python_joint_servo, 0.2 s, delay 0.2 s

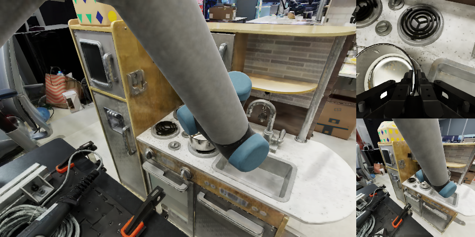R joints -204 -35 95 -165 -65 -44, 735 -64 80, 39 29 -88, 42 -90 -12, 7. Camera 212 -320 516, 63 56 -54, 64 -77 -4
arm.servo_j([-3.558, -0.615, 1.659, -2.877, -1.134, -0.763])
arm.gripper.move(0.007)

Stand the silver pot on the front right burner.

arm.servo_j([-3.559, -0.610, 1.657, -2.878, -1.134, -0.765])
arm.gripper.move(0.026)
